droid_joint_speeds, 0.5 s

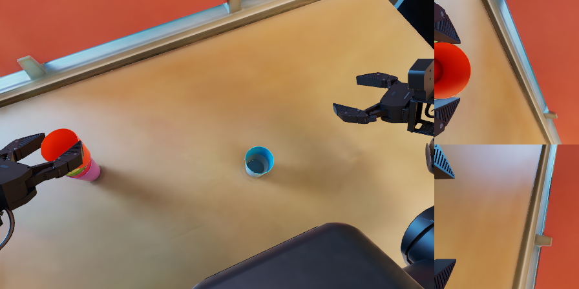R joints 28 -22 -49 -134 -10 51 61, 375 -442 139, 75 32 -58, 40 -92 1, 108. L joints -12 63 14 -130 82 73 1, 467 238 247, 62 -45 -65, -58 -81 0, 78. Camera 151 22 766, 33 -14 -93, -40 -92 0

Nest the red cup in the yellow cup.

[0.00, 0.00, 0.00, 0.00, 0.00, 0.00, 0.00, 0.00, 0.05, 0.11, -0.03, 0.15, -0.04, -0.15, -0.01, 0.66]
